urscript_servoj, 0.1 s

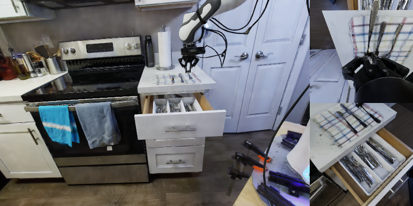R joints -14 27 -2 -96 -5 134 32, 683 -218 51, 14 -13 -98, 70 71 0, 22. Camera 63 605 318, 69 -57 -44, -66 -75 -7
servoj([-0.2519, 0.4776, -0.0393, -1.6835, -0.0871, 2.3371, 0.5567])
rq_move(191)

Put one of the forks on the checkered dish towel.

servoj([-0.2824, 0.5592, -0.0366, -1.5715, -0.0719, 2.3093, 0.5048])
rq_move(255)
